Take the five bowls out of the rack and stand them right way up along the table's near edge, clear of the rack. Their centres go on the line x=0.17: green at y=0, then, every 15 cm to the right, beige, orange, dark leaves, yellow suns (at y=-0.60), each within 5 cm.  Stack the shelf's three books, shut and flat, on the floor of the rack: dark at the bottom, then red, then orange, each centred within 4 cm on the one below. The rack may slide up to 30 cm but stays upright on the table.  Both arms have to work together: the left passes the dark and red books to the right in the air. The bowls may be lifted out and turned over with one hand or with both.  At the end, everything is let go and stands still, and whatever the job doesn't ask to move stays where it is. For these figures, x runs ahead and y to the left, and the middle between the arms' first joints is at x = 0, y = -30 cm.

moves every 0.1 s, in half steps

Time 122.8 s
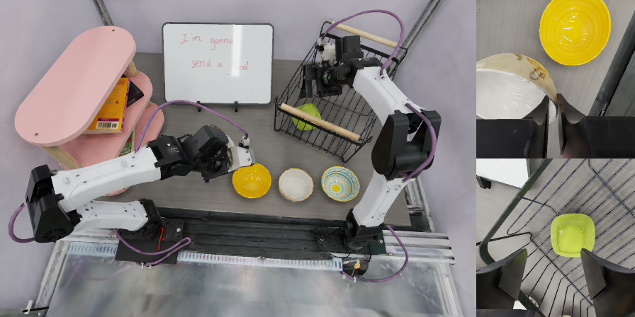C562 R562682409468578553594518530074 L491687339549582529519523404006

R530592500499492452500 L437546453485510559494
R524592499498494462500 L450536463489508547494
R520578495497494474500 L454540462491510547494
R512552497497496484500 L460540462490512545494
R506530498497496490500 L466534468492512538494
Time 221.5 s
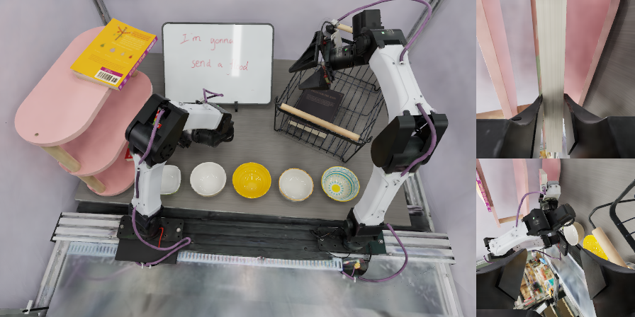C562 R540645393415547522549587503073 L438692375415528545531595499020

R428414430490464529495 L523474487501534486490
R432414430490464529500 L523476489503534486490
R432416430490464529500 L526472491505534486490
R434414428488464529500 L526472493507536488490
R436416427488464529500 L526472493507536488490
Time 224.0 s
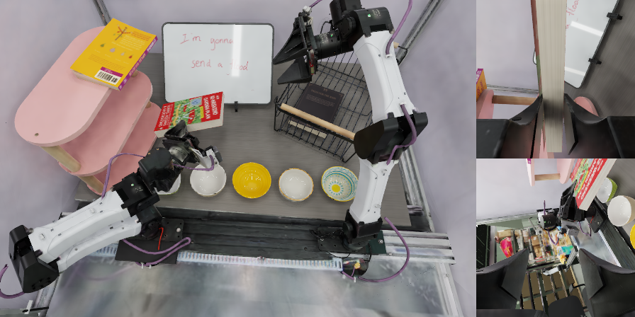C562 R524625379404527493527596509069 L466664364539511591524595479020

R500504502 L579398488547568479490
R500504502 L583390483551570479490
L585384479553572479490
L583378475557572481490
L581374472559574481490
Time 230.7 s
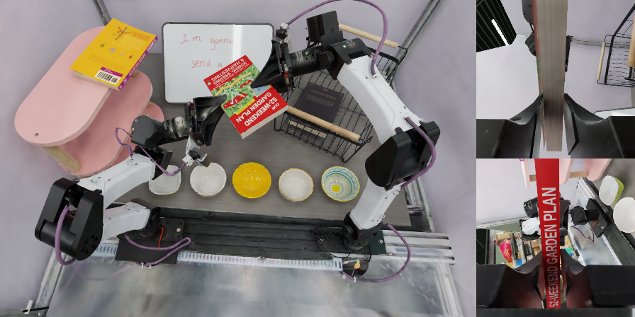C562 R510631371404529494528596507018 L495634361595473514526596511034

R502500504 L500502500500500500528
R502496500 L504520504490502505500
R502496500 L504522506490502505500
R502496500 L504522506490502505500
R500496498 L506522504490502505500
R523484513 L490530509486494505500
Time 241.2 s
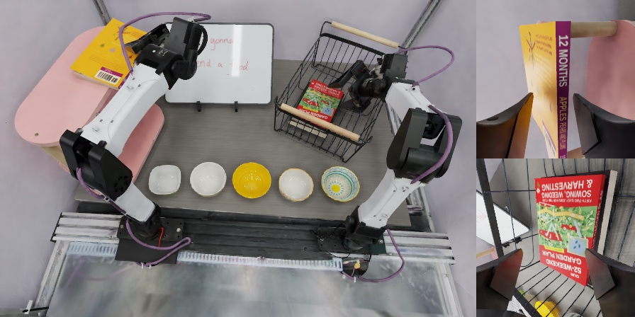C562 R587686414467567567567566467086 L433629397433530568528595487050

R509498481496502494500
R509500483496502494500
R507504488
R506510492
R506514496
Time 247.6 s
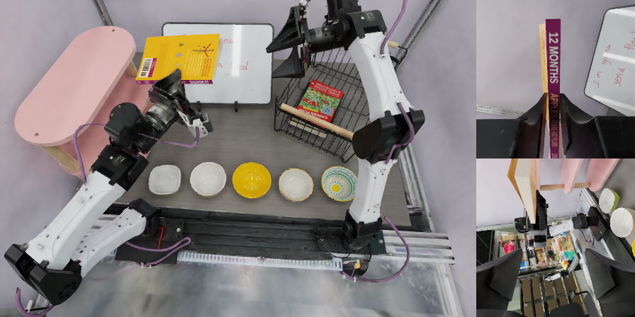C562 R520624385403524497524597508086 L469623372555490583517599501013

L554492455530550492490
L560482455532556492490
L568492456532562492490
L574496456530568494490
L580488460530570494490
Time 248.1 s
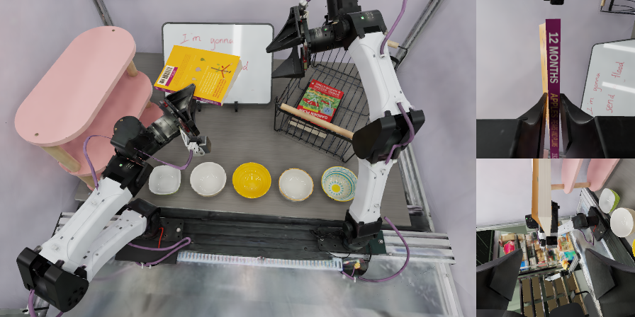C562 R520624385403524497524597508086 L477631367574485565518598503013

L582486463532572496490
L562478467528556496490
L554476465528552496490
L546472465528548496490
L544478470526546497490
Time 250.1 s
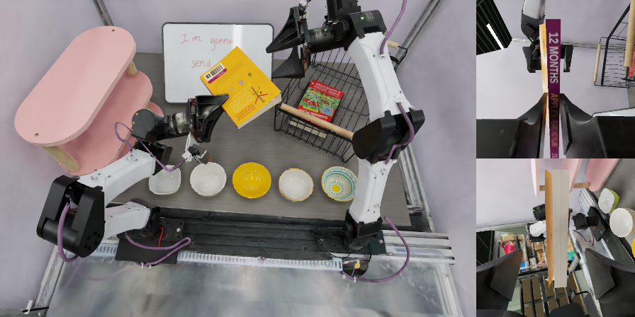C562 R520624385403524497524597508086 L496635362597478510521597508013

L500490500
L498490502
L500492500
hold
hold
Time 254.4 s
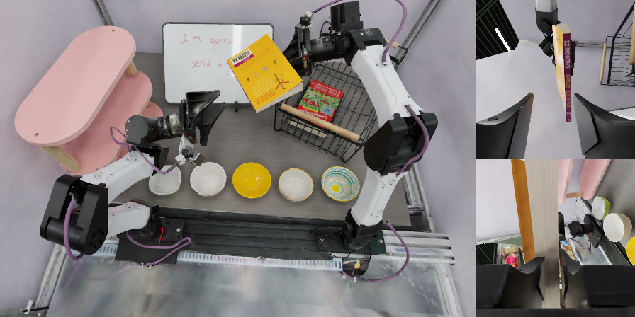C562 R524632388404526508526596503015 L493635361596475509523596512050

R574506530514528501490 L500524494492502504500
R574506540514532497490 L500520494494502502500
R575510550512532495490 L500512496
R577518558510534493490 L500504498
R580524562506536492490
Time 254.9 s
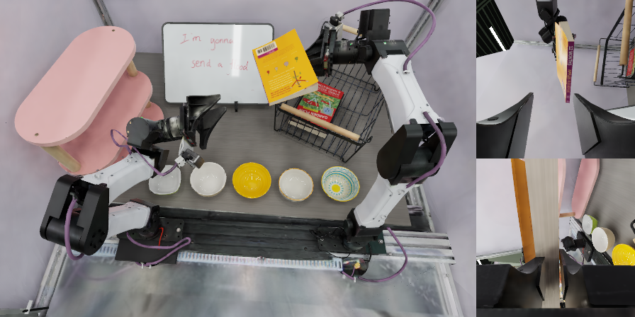C562 R537634393407526525528596504015 L493638360597477509522597509050

R581526560505536490490
R581522560505536490490
R556512543506526492490
R558516541503526490490
R560522543503528490490
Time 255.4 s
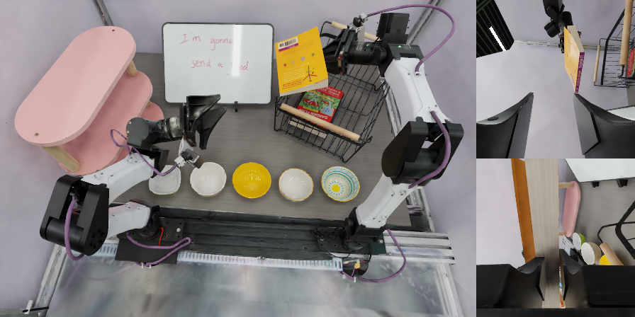C562 R551639403415530544533594499015 L493638360597477509522597509050

R573528548503532488490
R583542552501536484490
R583548550501538482490
R575550544501534482490
R572562538499534480490
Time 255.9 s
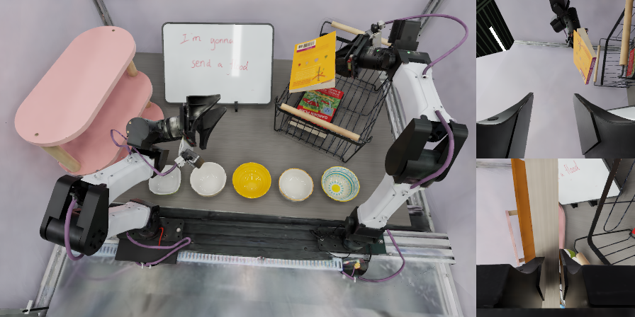C562 R564646409427537557539592490015 L493638360597477509522597509050

R570564534501534478490
R568564530501534478490
R566568528503532476490
R566566526503532476490
R562562527505530474490
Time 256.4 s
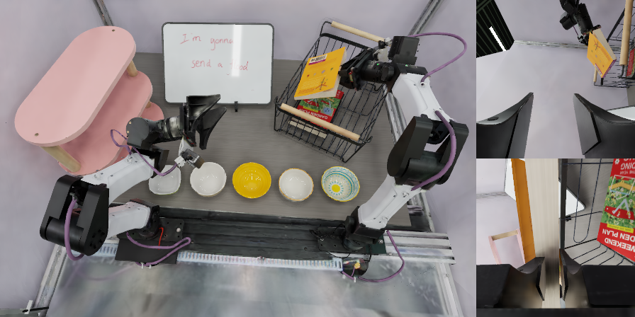C562 R575663412444549567545586475015 L493638360597477509522597509050

R551544523507524478490
R539534522509516481490
R531528520511512485490
R525528517511508487490
R523528515509508489490
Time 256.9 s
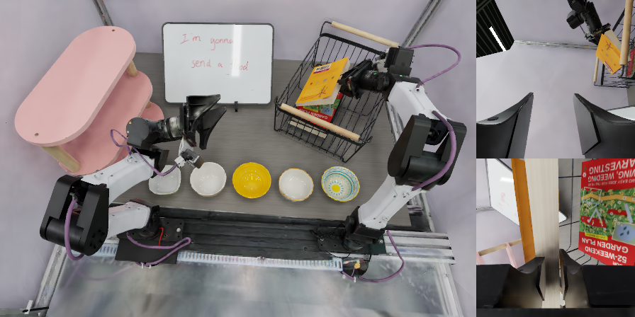C562 R578672413452553570548582470015 L493638360597477509522597509050

R521520517509506489490
R521514517509506489490
R521512517510504491490
R519516515508504492490
R519520515508504492490
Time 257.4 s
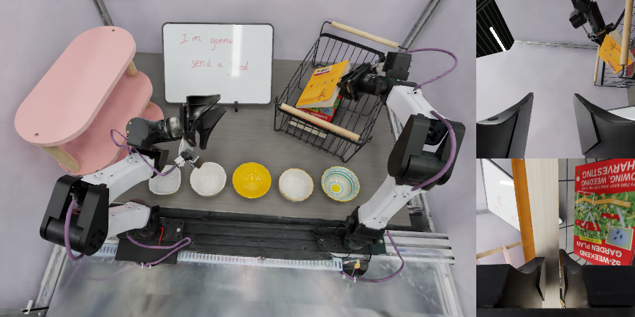C562 R579675413454553571549582471015 L493638360597477509522597509050

R519522515506504492490
R517520515506504492490
R517514515506504494490
R517512513506502494490
R515512513504502494490
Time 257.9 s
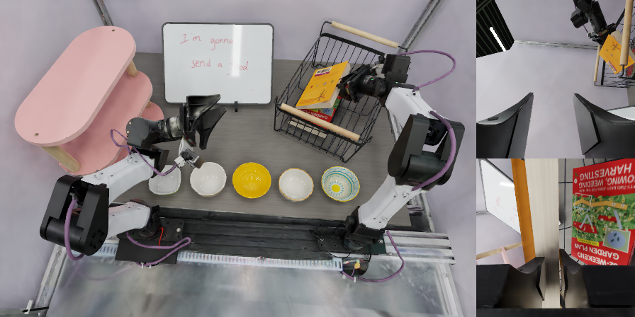C562 R580676414455552572549582471015 L493638360597477509522597509050

R515510513504502494490
R515512511504502494490
R513510511504502494490
R511512509
R506512506
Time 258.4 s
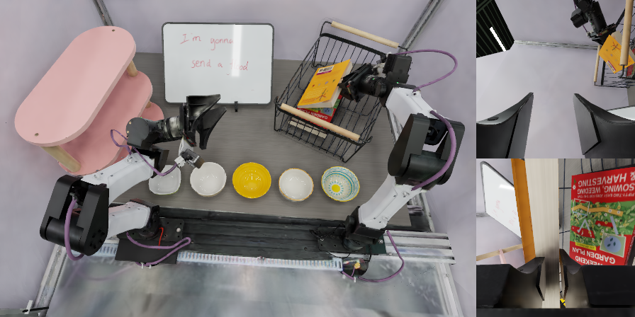C562 R581676415457552574551582473015 L493638360597477509522597509050

R502510502
R500504500
hold
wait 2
R500520500
R502542500
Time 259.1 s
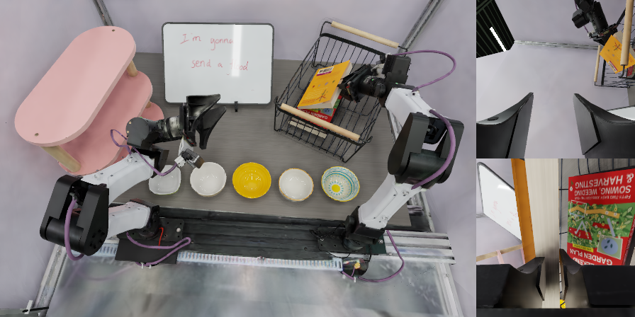C562 R582678415457552574552581473015 L493638360597477509522597509050

R502562500
R504574502
R504548504
R502518508
R506500506499500488540
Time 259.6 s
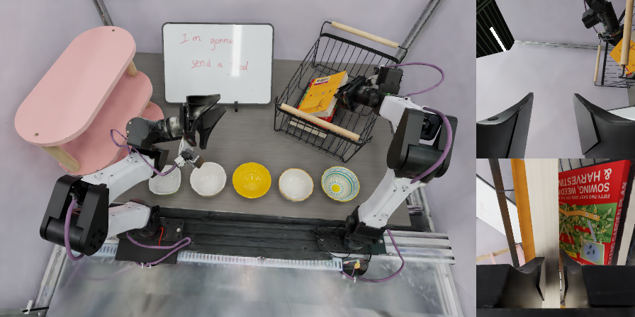C562 R582689415457553573551581471017 L493638360597477509522597509050

R510506499491500476540
R516514493484500467540
R520518491480500461535
R523520485478500461531
R523526477474498461520
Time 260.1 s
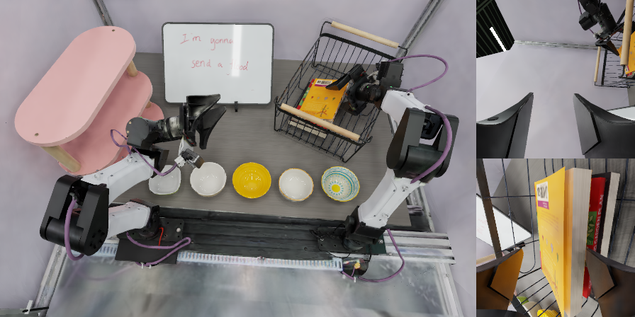C562 R587690415467562571563571468085 L493638360597477509522597509050

R525510473476498467500
R522492471476498473500
R515456473483498487500
R508428471488498497500
R502404472490500501500
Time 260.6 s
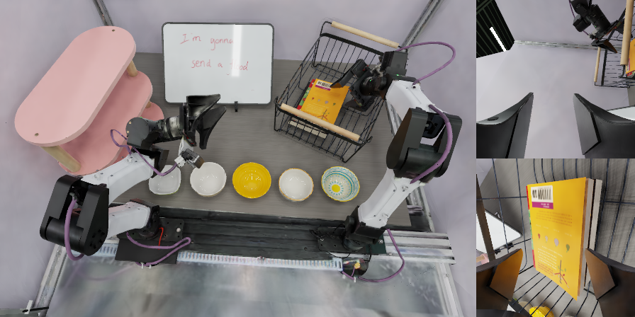C562 R591687414475570567572560464086 L493638360597477509522597509050

R496386472492500500500
R494372470492500500500
R492372468490498501500
R492414462488498503500
R492460460484500503500
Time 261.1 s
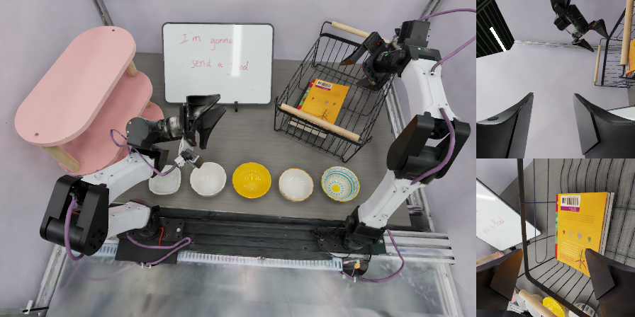C562 R592662416476567570572560466086 L493638360597477509522597509050

R490504459480500503500
R492512462482500503500
R492506470486500503500
R495502474490500503500
R495500478492500502500
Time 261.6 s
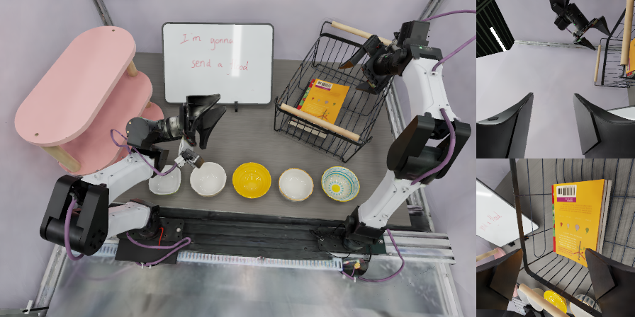C562 R591664413475572565571559462086 L493638360597477509522597509050

R495496484
R497494490
R498490494
R498490498
R500494500
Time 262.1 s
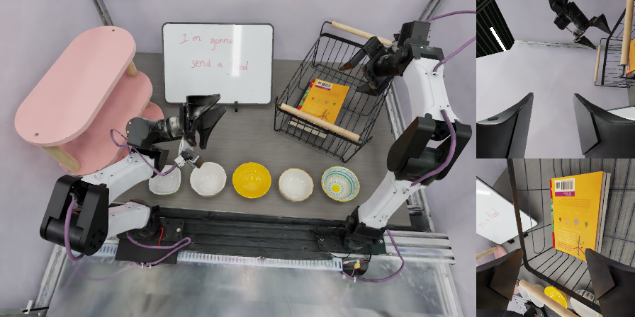C562 R590664411475573564571559461086 L493638360597477509522597509050

hold
hold
hold
hold
hold
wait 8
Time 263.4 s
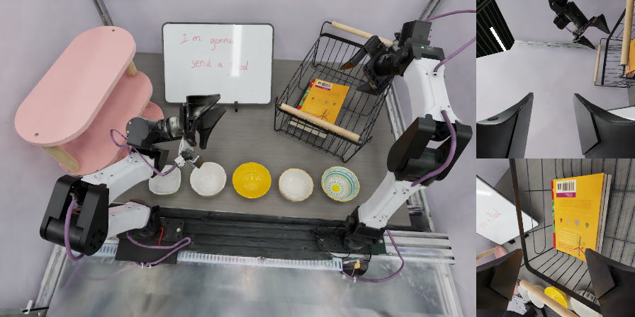C562 R590663411475572565571559462086 L493637360597477509522597509050

hold
hold
R498504500
hold
hold
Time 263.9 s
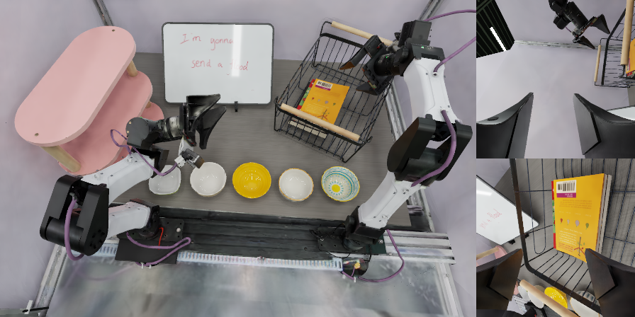C562 R590663411475572565571559462086 L492637360597477509522597509050

hold
hold
hold
hold
hold
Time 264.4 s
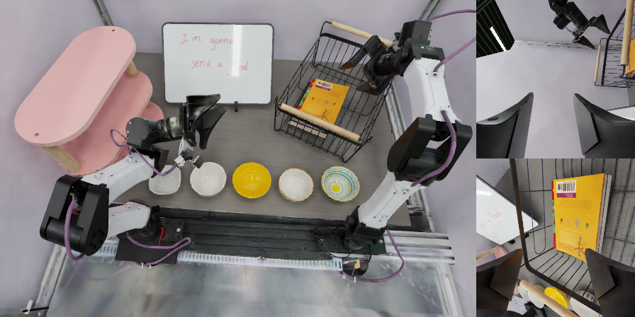C562 R590663411475572565571559462086 L492637360597477509522597509050

done
